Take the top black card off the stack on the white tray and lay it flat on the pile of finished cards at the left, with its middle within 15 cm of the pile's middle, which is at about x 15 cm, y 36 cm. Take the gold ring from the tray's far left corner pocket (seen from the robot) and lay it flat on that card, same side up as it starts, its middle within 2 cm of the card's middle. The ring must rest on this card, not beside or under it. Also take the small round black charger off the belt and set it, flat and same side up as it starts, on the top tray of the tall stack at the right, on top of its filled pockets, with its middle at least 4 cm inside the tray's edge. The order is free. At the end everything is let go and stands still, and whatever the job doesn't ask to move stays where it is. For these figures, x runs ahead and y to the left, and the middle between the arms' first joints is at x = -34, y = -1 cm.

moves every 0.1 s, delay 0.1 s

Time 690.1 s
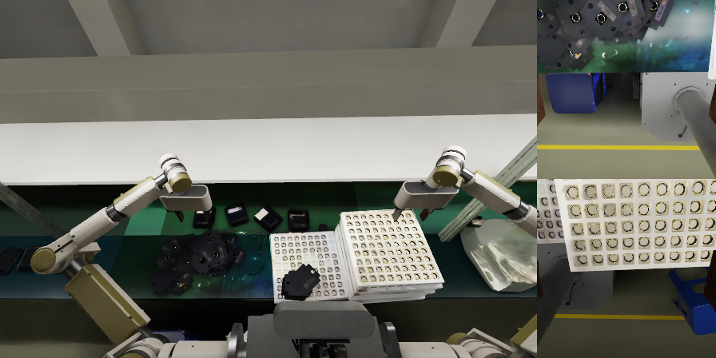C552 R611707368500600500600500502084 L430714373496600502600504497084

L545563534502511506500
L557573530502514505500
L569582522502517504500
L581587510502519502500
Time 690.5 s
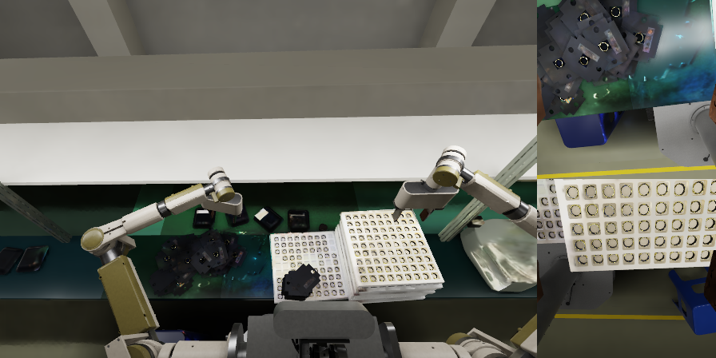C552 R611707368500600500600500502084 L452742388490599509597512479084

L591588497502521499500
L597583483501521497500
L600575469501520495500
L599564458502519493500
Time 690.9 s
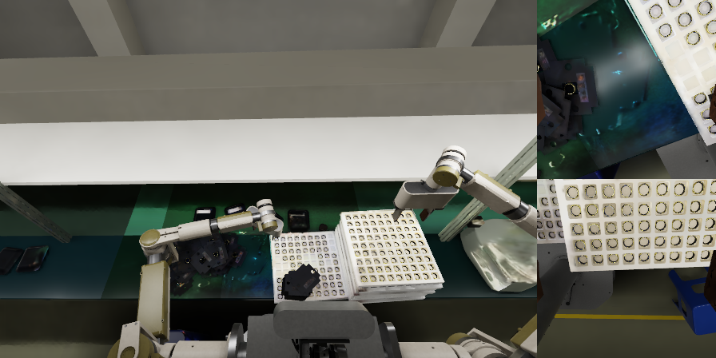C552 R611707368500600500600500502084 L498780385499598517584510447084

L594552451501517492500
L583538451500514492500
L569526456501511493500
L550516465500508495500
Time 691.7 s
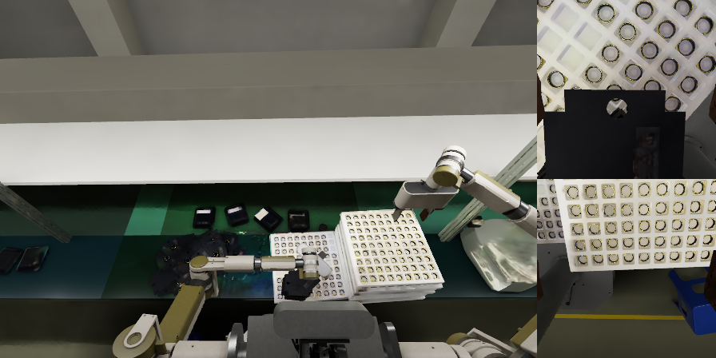C552 R611707368500600500600500502084 L544798360521596518567499426084

L496502501
L498501500
hold
hold
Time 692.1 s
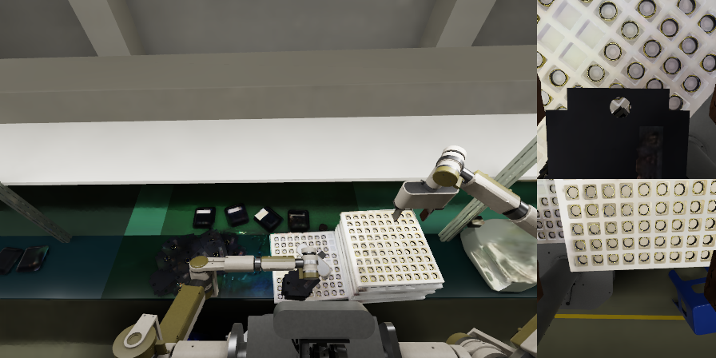C552 R611707368500600500600500502084 L544798360520596518568499426084

hold
L498504501
L497508503
L497510503
L497510502
L498510500
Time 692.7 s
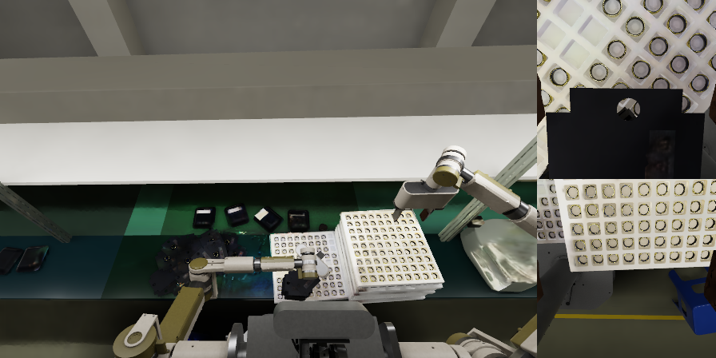C552 R611707368500600500600500502084 L542802361520596518568499426084

L499510500
L500510500
L500511500
L500509500
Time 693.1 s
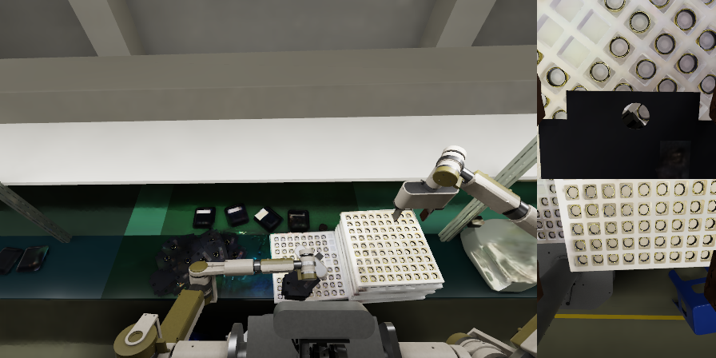C552 R611707368500600500600500502084 L542806361520596518568499427084

L500506499
L500503499501500500495
L500501500501500500495
L500500500500500500495
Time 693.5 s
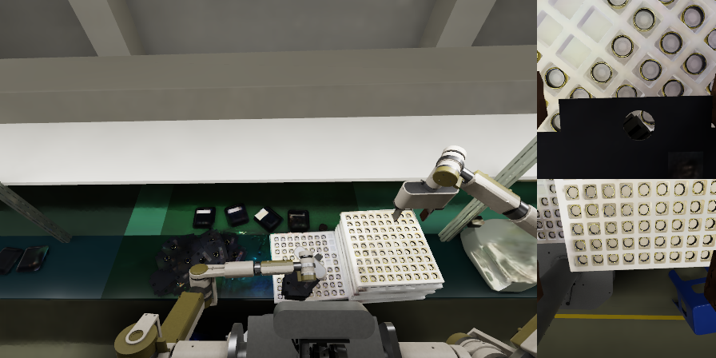C552 R611707368500600500600500502084 L541809362520596518568500427081

L500500500500500500495
L500500500500500500495
L500500500500500500495
L500500500500500500495
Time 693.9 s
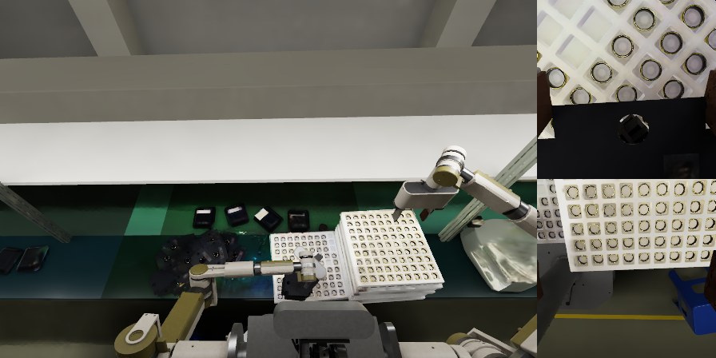C552 R611707368500600500600500502084 L541809362520596519568500427075

L500500499500500500495
L500500500500500500495
L500500500500500500495
L500500500500500500508
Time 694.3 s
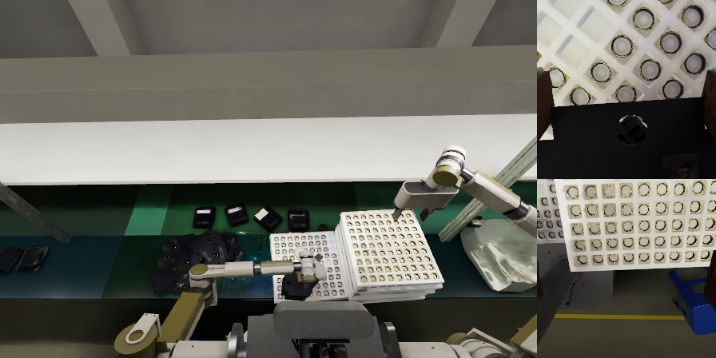C552 R611707368500600500600500502084 L541809362520596519568500427073

hold
hold
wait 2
L500495500
L500491500
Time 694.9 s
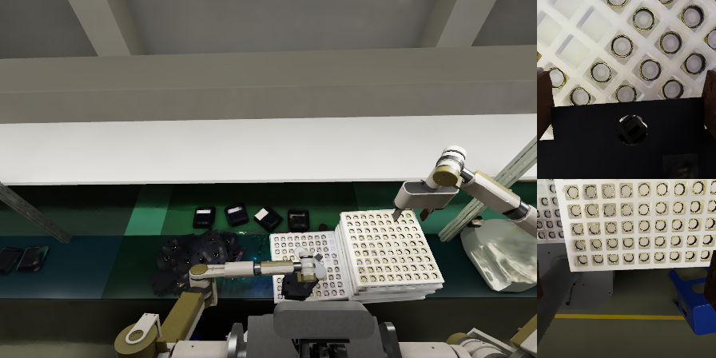C552 R611707368500600500600500502084 L542808362520596519568500426073

L500484500
L500478500
L490472504500495500500
L479468508500490500500
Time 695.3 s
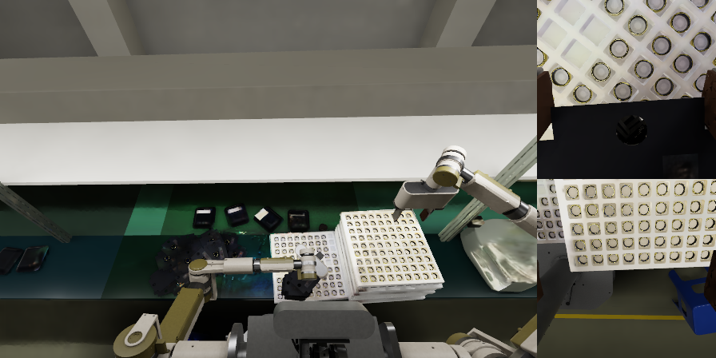C552 R611707368500600500600500502084 L541800361520596518569500427073

L469467512501486500500
L462468514500482500500
L477481509500490500500
L493495504
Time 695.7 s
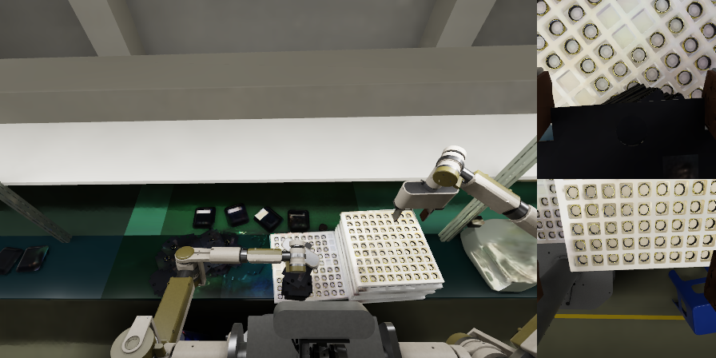C552 R611707368500600500600500502084 L528788366515596522583500444073

hold
hold
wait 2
L495504505
L477515518498498500500
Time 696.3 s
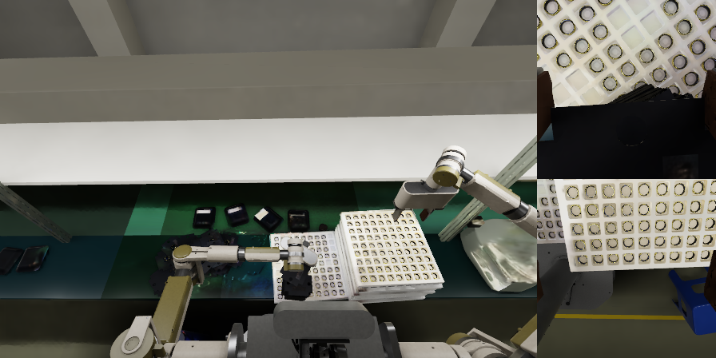C552 R611707368500600500600500502084 L527787366515596522583500444073

L453529532496496500500
L429540545496494499500
L406547550497492499500
L384550550498491500500
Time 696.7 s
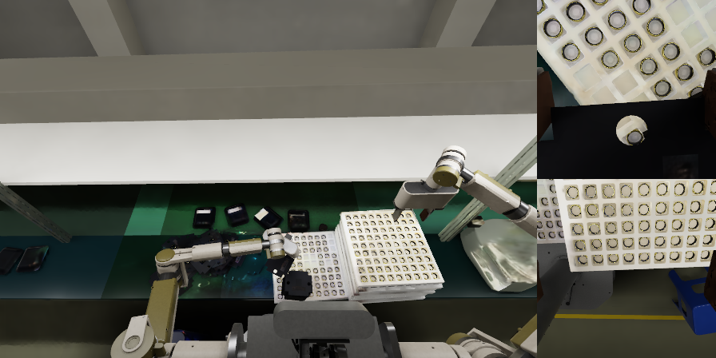C552 R611707368500600500600500502084 L506800381516597519585496448073

L371548543499491500500
L363543536501490501500
L367534524503490502500
L379525513503492503500
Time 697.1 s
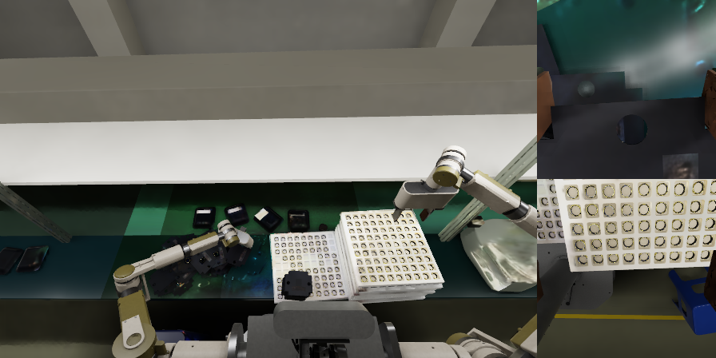C552 R611707368500600500600500502084 L446821400513597522592496460073

L402516505502494503500
L441508501501496502500
L477502500
L496500500
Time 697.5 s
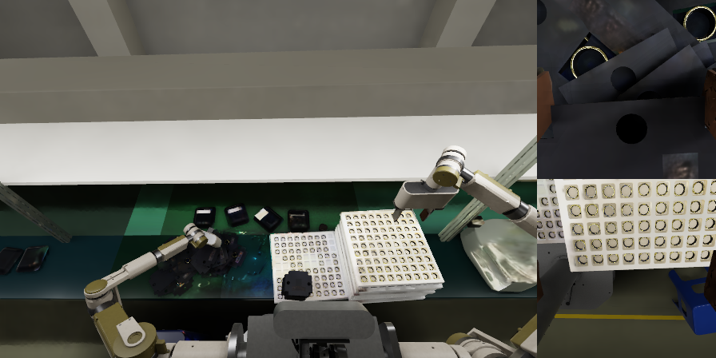C552 R611707368500600500600500502084 L418825402509596525594500466073

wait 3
L500501500
L500502500
L500502500
L500502500
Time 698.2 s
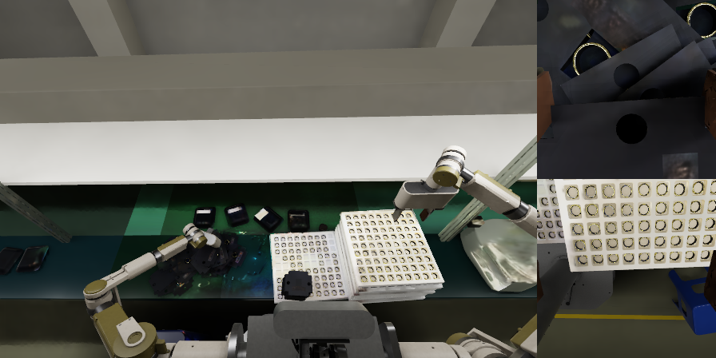C552 R611707368500600500600500502084 L418826401509596525594500466073

L500503500
L500503500
L500502500
L500502500
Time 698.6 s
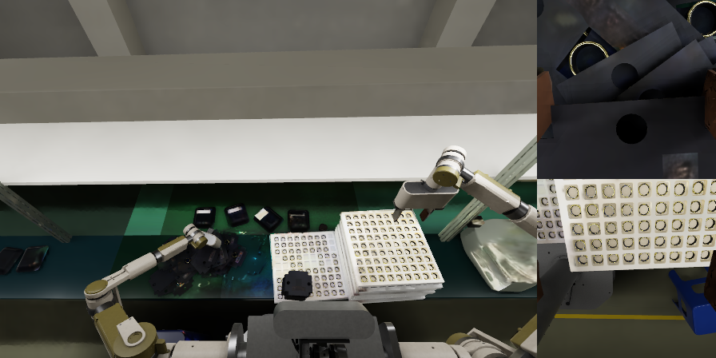C552 R611707368500600500600500502084 L418827401510596524594499466073

L500503500
L500503500
L500502500
L500502500
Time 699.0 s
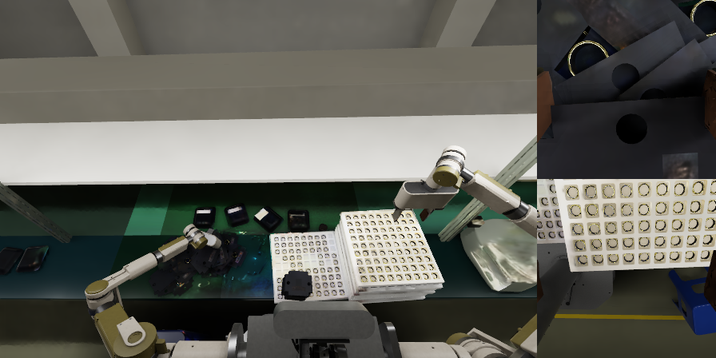C552 R611707368500600500600500502084 L418828401510596524594499466073

L500503500
L500503499
L500502499
L500500500
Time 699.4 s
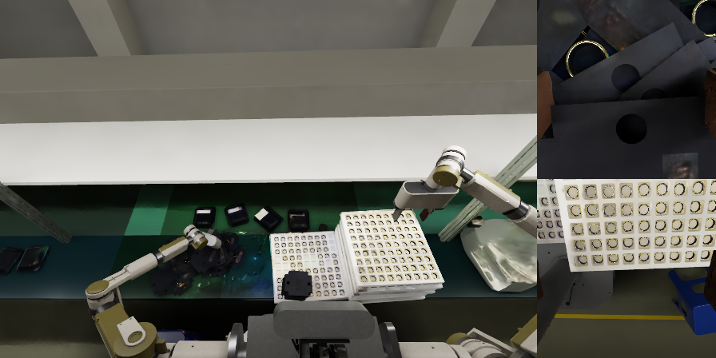C552 R611707368500600500600500502084 L419829401510596525594499466073

hold
hold
hold
L500500500500500500514
L500500500500500500511
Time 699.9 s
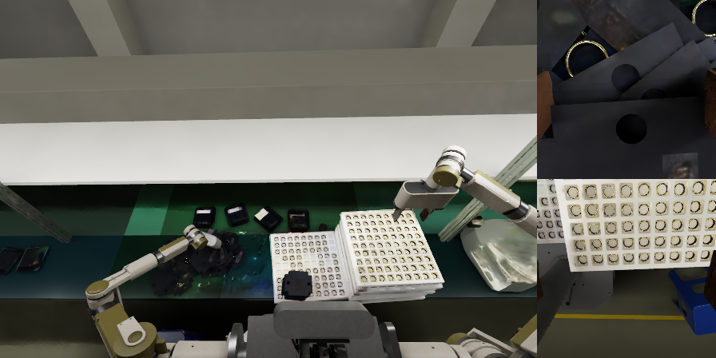C552 R611707368500600500600500502084 L419829401510596525594499466077

hold
hold
L500495500
L500490500
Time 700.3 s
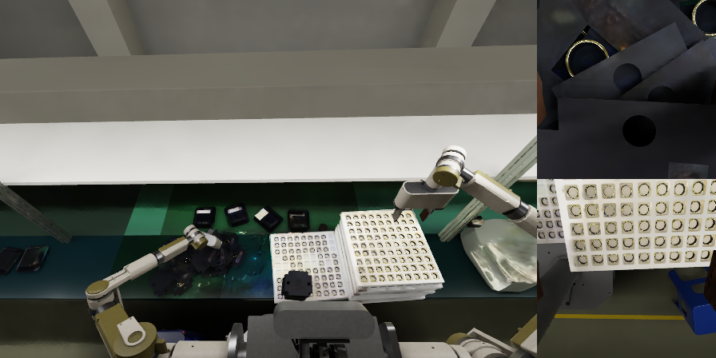C552 R611707368500600500600500502084 L418828401510596525594499466083

L500479500
L500469500
L510466503504497498500
L521466505508494497500
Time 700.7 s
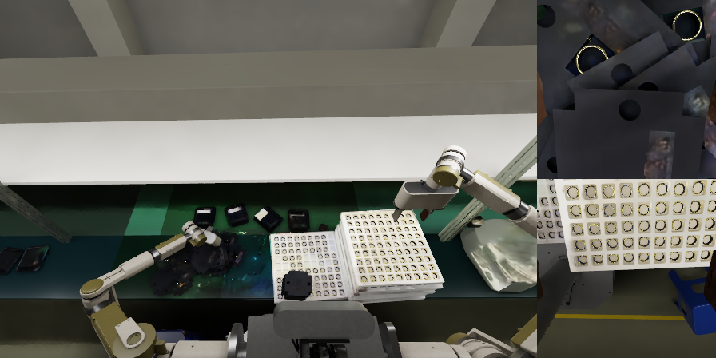C552 R611707368500600500600500502084 L421817401510596527594499467083

L531467504511492496500
L538468505514490495500
L523482503508495497500
L506497499
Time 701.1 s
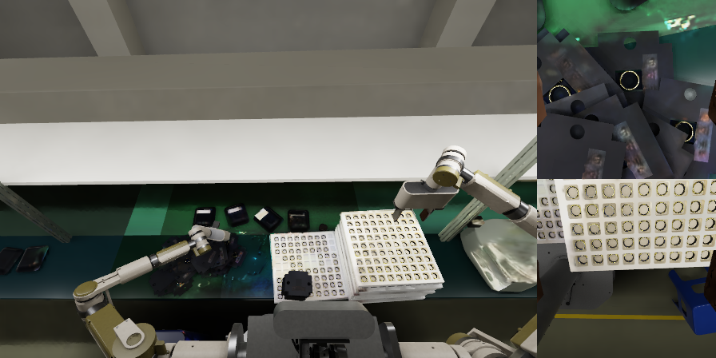C552 R611707368500600500600500502084 L433805403512590542597498478084

hold
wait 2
L502502502501499501500
L510510508502498501500
L522519514503497501500
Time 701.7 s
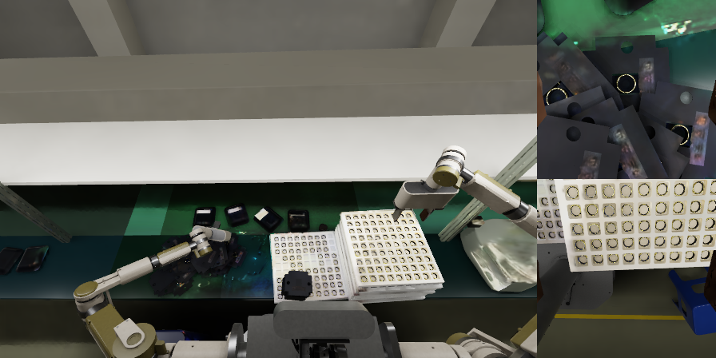C552 R611707368500600500600500502084 L434806405510589544598499480084

L535525517505495501500
L548529517507494500500
L560530514508494499500
L570528510509494498500
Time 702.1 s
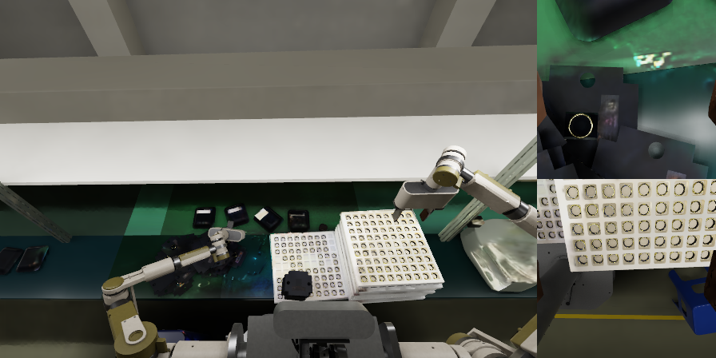C552 R611707368500600500600500502084 L449816412506585552599501488084

L578524505510495496500
L581518499510495494500
L576511494509496493500
L570506490508498493500
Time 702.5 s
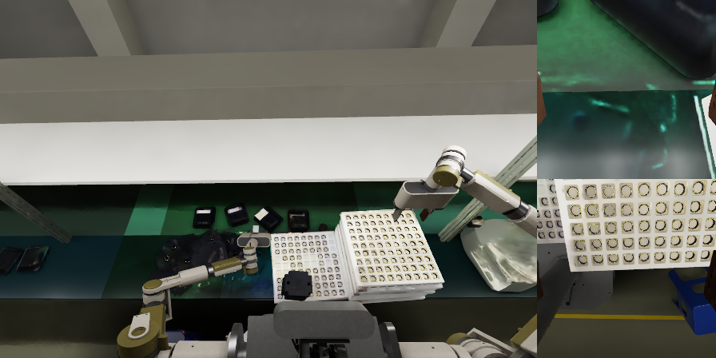C552 R611707368500600500600500502084 L480825414505576565600495497084

L554502490506498495500
L532501493503499497500
L514500496
L503500499
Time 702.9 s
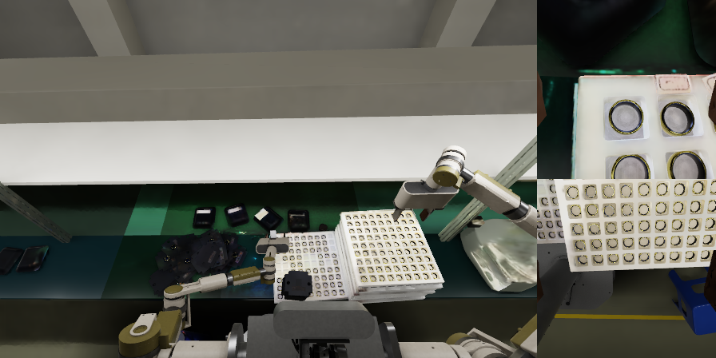C552 R611707368500600500600500502084 L499826411509570571599489499084

hold
hold
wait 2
L500500500500500499460
L500501501500500498460
